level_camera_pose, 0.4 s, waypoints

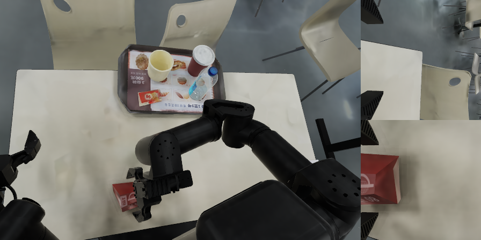R 45 846 -5, -25 97 -6, 23 0 -97, 108. L -308 740 166, -14 58 80, 98 -1 17, 108. Camera 859, 24 92 30, 97 -25 0
R511712249475597494523500403108 L423685292486558580598499517108

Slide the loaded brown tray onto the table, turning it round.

R512707249475597494523500403104
